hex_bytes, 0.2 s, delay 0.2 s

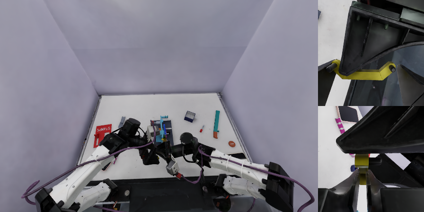R -22 650 215, -96 24 -16, -28 -88 39, 11. L -19 644 198, 85 53 -5, 25 -48 -84, 93. Camera 878, 0 79 62, 100 0 0

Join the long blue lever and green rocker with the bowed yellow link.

801804800800800800FFF7FE7FF7FC8077F1810036
